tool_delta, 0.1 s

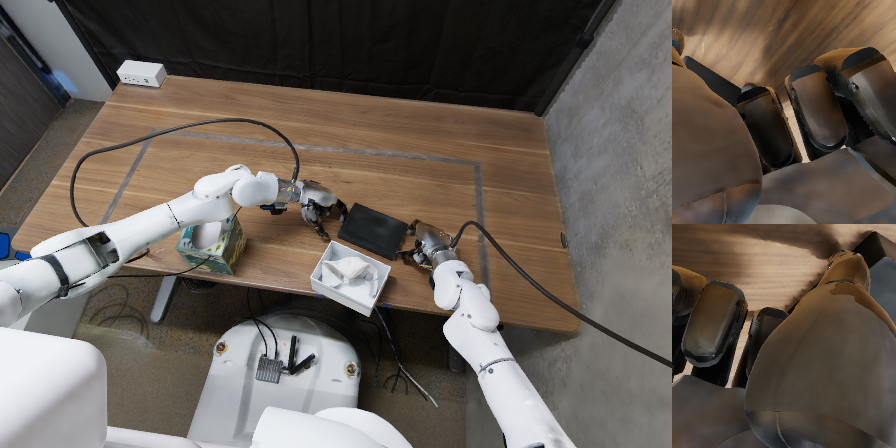R 184 864 436, -36 91 19, -47 0 -88, 58, tips -26 -134 242, -25 -204 243, -3 -143 149, 20 -139 146, 38 -146 136. L -10 862 489, 30 89 -35, 56 13 82, 57, tips -26 129 243, -26 196 243, -4 148 150, 15 150 144, 34 154 132. Camera 876, 0 87 50, 100 0 0

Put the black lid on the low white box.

R486504503499499499502 L488499503501500501503t500500500i500499500
